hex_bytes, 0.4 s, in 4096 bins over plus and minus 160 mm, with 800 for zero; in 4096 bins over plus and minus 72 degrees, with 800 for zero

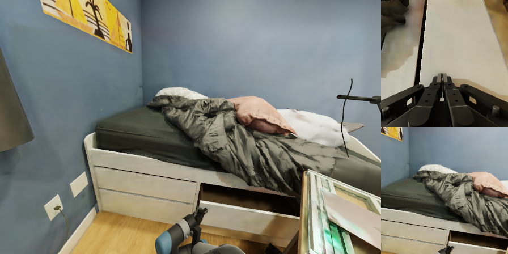R 162 696 487, 73 15 67, -2 98 -20, 1. Camera 1141, 4 35 94, 99 -11 0

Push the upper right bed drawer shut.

594739AC4800800800FFE
